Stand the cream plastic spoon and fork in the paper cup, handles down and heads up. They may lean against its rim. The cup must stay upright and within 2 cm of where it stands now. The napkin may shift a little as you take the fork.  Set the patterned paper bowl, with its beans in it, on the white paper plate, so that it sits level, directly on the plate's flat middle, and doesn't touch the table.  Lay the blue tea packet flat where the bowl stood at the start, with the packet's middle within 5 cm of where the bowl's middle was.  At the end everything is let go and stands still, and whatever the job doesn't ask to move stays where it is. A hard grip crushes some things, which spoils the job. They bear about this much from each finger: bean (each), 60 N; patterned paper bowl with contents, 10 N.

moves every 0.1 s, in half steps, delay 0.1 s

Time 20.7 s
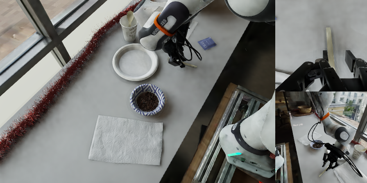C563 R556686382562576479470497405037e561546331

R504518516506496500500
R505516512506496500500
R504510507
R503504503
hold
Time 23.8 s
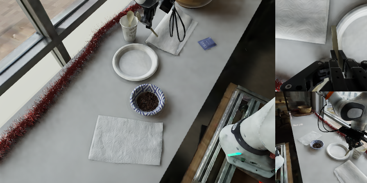C563 R511653412500600505458505409010e572535322

R385430569513504545490
R384432571513504545490
R384434573515504545490
R415458556508500533490
R447484538503498519490
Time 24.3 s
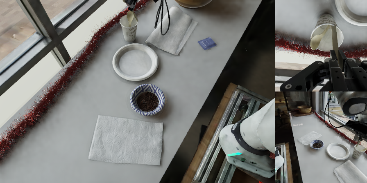C563 R491638423473595517453502412010e573535322

R469504525499496510490
R478510519498496506490
R479510515497496503490
R480510513497496503490
R484508512
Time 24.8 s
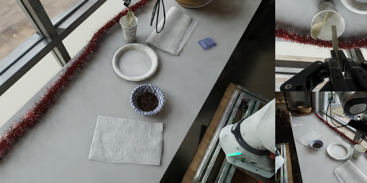C563 R488637426468593519452501412010e572536324

R490508508
R495504503
hold
R502496494
R504496493
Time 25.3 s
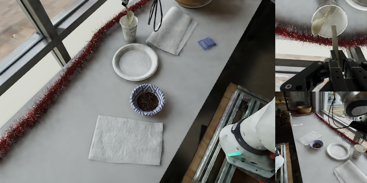C563 R486638428467593518453500411010e571538326

R504498493
R506498493
R505498495
R505496495
R505496497
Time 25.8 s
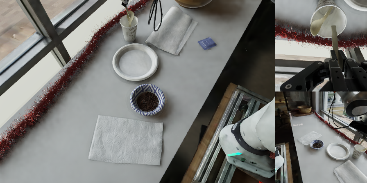C563 R486638428467593517454500411010e571538326

R505496497
R503496497
R503498497
R503500497
R503502497
R503504497
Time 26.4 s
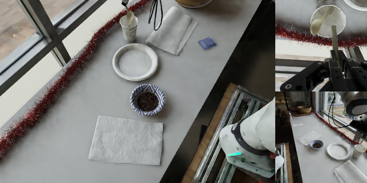C563 R486637427467593517454500411010e571538326

R503504497
hold
hold
hold
hold
hold
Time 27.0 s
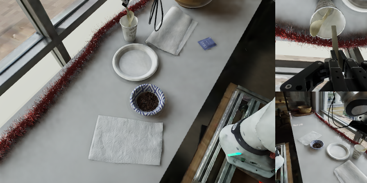C563 R486638427467593517454499411010e571538326

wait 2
R499530504
R501560504
R498572506
R495590511
R492594514
R488590513
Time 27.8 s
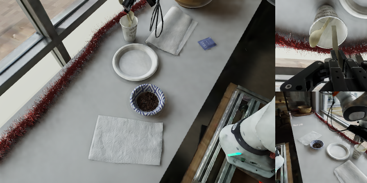C563 R488647426468593516453499412010e570539327

R486564513
R484554512
R487544511
R487542511
R489540512
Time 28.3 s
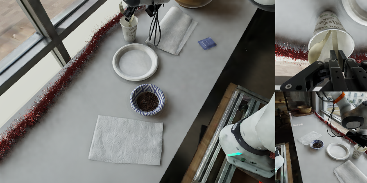C563 R488658426469594516453500412010e567543331

R491536510
R492532508
R492528508
R492526506
R492526506
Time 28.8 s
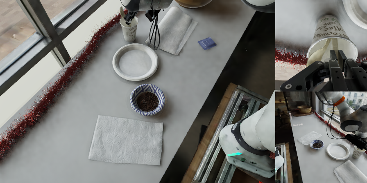C563 R488663426469594516453500412010e566545333

R495526505
R494520507
R492516508
R491512510
R489510510
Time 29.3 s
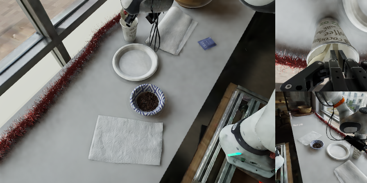C563 R489665426469594516453500412010e566545334

R489510510
R489510510
R492508508
R494506507
R494502507
R495498505
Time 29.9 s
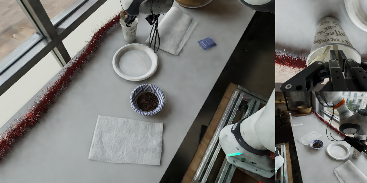C563 R488667426467593517454500411010e566546335

R495496505
R495498503
hold
hold
hold
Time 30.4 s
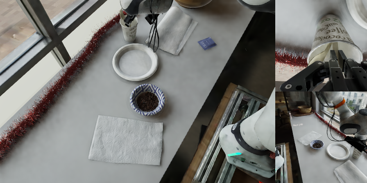C563 R487666427467593517454500411010e565546335

hold
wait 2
R501500498500500500520
R501500498500500500520
R501500498500500500520
R501500498500500500511
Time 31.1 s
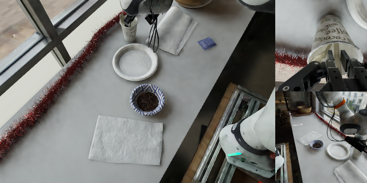C563 R487666427467593517454500411024e566546335

R510456492493500502500
R518414486487500503500
R532398465471500507500
R544394443460500510500
R553432423458498510500
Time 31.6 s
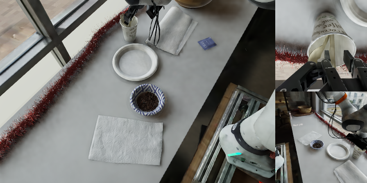C563 R489659425465593510453492412031e568544333

R558474412463498509500
R556510403465498507500
R546522419476498504500
R547524415476498504500
R548520411474500504500
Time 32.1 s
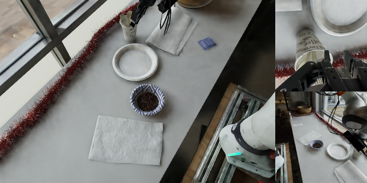C563 R496655413459590490455470416031e575539330

R554518404472500505500
R559516402470500505500
R564516399469500506500
R562516398469500506500
R562518398469500506500
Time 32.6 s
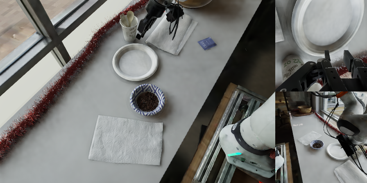C563 R503661399455585474457453423031e578537330

R560518398469500506500
R559518400470500505500
R559516400470500505500
R559516400469500506500
R559516402469500506500
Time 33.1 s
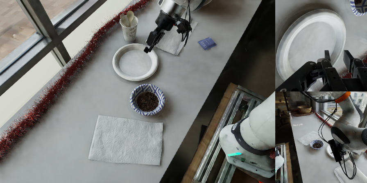C563 R511666383451576458460437433031e581537330

R559516402469502506500
R558518404469502506500
R555518409470502505500
R545514431477500502500
R540512442479500503500
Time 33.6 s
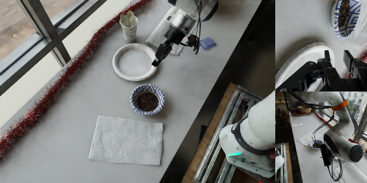C563 R519670367448565445464424446031e583537331

R534510449481500501500
R533510453483502502500
R532510457485502502500
R528508462487502503500
R527504468487502501500
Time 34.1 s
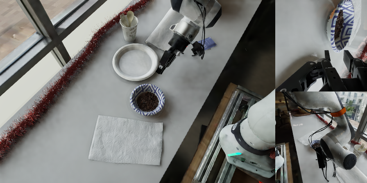C563 R523673360447558439465419453031e584538333

R524502471490502499500
R524502471490502499500
R522502471490500499500
R524502473490500499500
R520500478492502500500
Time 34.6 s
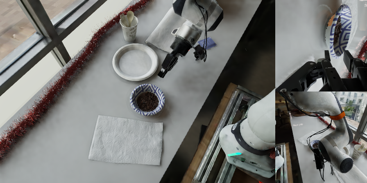C563 R524674356446555436466417456031e584539334

R519500482494502500500
R518498486494502498500
R516496488
R516496488
R516496488
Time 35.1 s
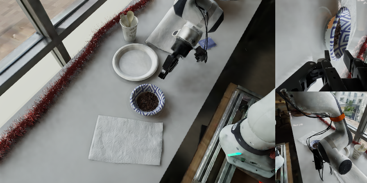C563 R525674355445554436467416458031e584539335

R515496489
R510496492
R507496496
R502496499
R502494499
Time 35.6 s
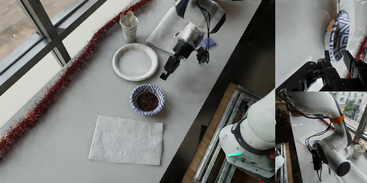C563 R527675354445552435466415460031e585539335

R502496499
R502496499
hold
hold
hold
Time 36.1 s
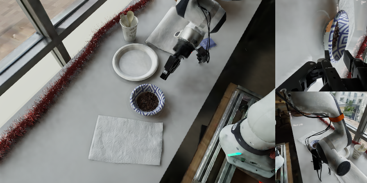C563 R527674354445553435466415460031e585539335

hold
hold
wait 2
R484520483
R471536470
R459548460
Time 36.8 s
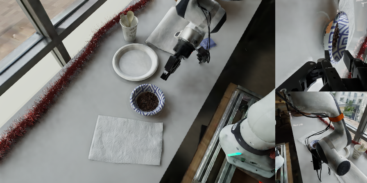C563 R527674353446553435466415460031e585539334

R457552468
R460552473
R466548481
R469544484505502503500
R472540487505502503500
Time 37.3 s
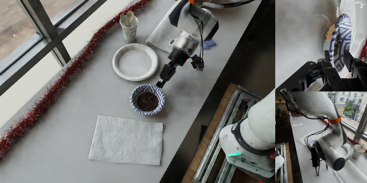C563 R522679346447552433465415461031e582540336

R476536490505502503500
R478534490505502503500
R480534491505502503500
R481532493506502502500
R481530493506502502490
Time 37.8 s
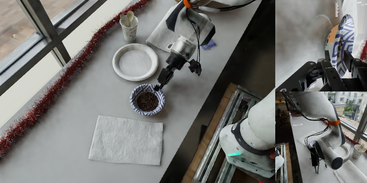C563 R520682343447552433466414461031e580542337

R479530494506502502490
R480526497505502503494
R484524500505502503500
R485522500505502503500
R487522503506502502500
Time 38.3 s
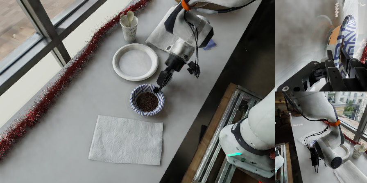C563 R519683342447552433466414461021e580543338

R487522503506502502500
R487522503506502502500
R487518501
R492512500
R496506501
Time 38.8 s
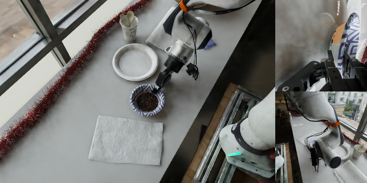C563 R518685342447553434466415460021e579543339

R499502504
R499502504
R499502504
R499502504500502500491
R499502504500502500491
R496502499500500500493
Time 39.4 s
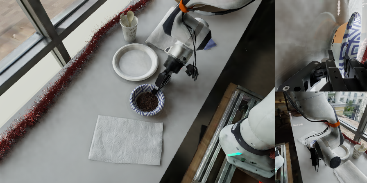C563 R518686342446553435466415459015e578543339

R493498494
R490490491
R488484489
R488454489500506500500
R492424492502512499500
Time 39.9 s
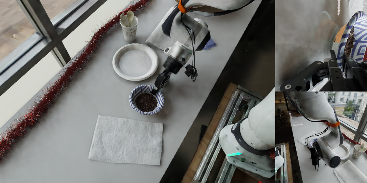C563 R516686341446553435466415459012e578543338

R495412519503522497500
R499408543503528495500
R501420550502528494500
R506444564500528494500
R508464574500528494500
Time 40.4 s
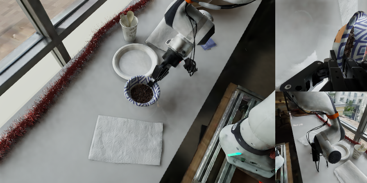C563 R513676348439555443461417461012e581538331

R506478580499526496500
R501484591499526496500
R495486598497528495500
R493490597497526497500
R491494599497526497500
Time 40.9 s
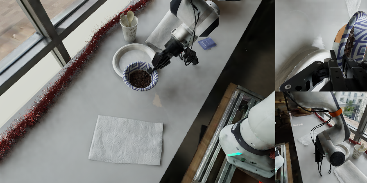C563 R512673363432558455453419466012e582537330

R492498601497526497500
R493498599497526497500
R492502601497528497500
R491506597497526497500
R493508589497524495500
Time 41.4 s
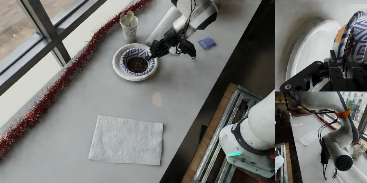C563 R510674380427560467446420473012e582539334

R496504563497516497500
R498514541498510493500
R500524525498506491500
R500520515498504491500
R498522508498502491500
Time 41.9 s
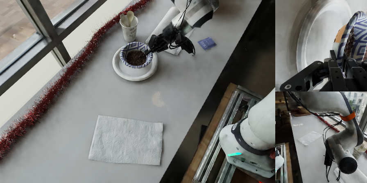C563 R510677390427563474441422476012e581542338

R497520505498502491500
R497518503500502492500
R499514504500502492500
R499512504500502494500
R499510504498502493500
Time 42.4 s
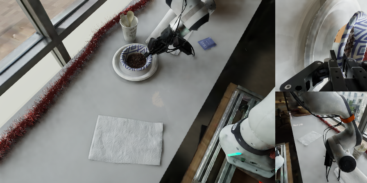C563 R510682390430567475438426475012e579544339

R498512506498502493500
R498512506498502493500
R499508504500502494500
R499504504
R499498504
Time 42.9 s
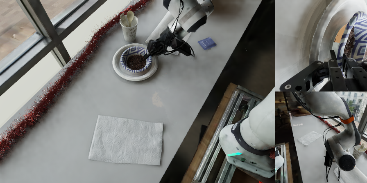C563 R509685390432569476436428475012e578545340

R499496504
R499494504
R499494504
R499494502
R502496501
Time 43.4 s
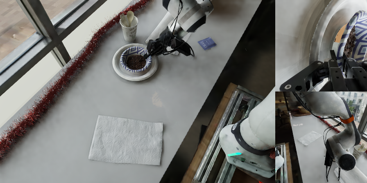C563 R509685390432570476435428475012e578545340

hold
R504498499
R504498499
R502498499
hold
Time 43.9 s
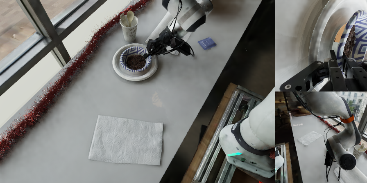C563 R509684391433570476434428476012e578545340

hold
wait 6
R501498498498500501507
R501498498498500501507
R527468507500498500505
R554438516
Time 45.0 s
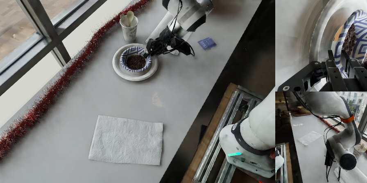C563 R510684391433570476434429476019e578544339

R561420518505482495500
R561414514509470490500
R558434509512462485540
R556456508515458483540
R559484513515456481540
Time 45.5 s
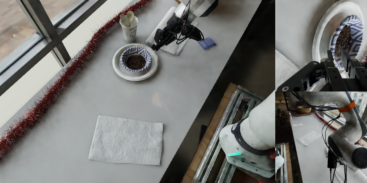C563 R520673395443576470434435462026e582539334

R564504515515454481540
R567514520515452481534
R567518520515450481525
R566520523515450483516
R566520523515448483507
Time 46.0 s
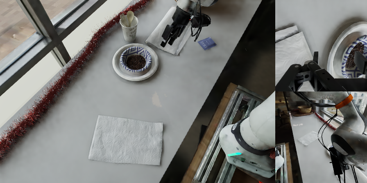C563 R534672398464587466440451437070e583537332

R568522526515448483500
R568524526513448483500
R568526526513448483500
R567526528515448483500
R567528530515448483500
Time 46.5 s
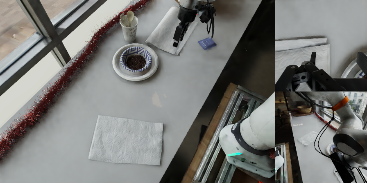C563 R548674401488594468456466417074e582538332

R566528532517446484500
R566530532517446484500
R567532528517446484500
R568532524517448482500
R569532522517448482500
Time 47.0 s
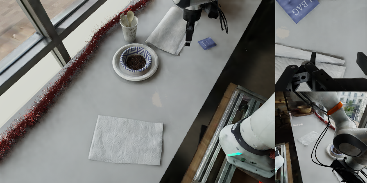C563 R562676407510597478480480404074e582538332

R567530521517446484500
R567526520517446484500
R568524518515446483500
R568520518515446483500
R562518514514450485500
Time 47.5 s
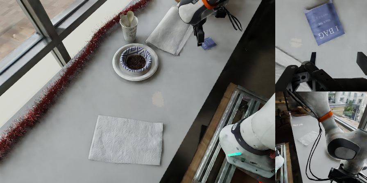C563 R577680412529596495508492401074e581538332

R553516510511454488500
R542512505509462490500
R523508500505474495500
R516506500505478497500
R513506499505480497500
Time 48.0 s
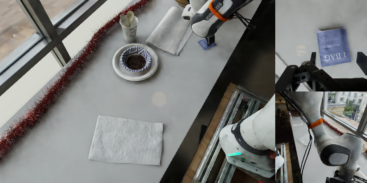C563 R587682416538592509530497405074e582537331

R513508499505482497500
R513508497505484497500
R513508499502486499500
R511508499502486499500
R511510499502486499500
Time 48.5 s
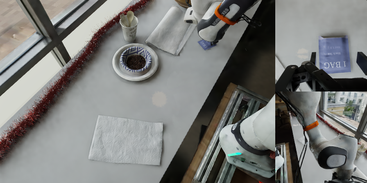C563 R591682417540590516539499408074e582537331

R507510498502488501500
R499510496502492501500
R495510495
R493510494
R493510494
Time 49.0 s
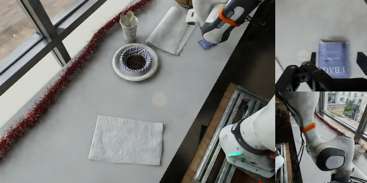C563 R593682417541589519543499410074e582537331

R495510495
R497508497
R499506498
R498504499
hold
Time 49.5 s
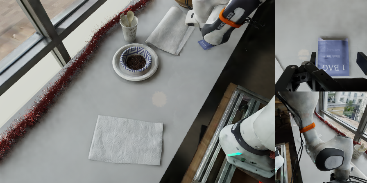C563 R592683416540590520544500410074e582537331

hold
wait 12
R502512507
R504522507
R506528510
R508530510
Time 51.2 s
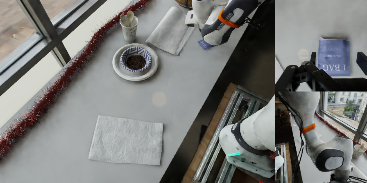C563 R592684417540590520545500411074e581538332

R508526510
R508520510
R507516506
R506514502
R504512499
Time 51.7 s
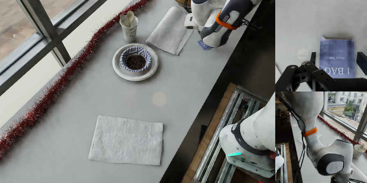C563 R592688418540590519546499411074e579541335

R503512497
R502510499
R502506499
R504504501
hold
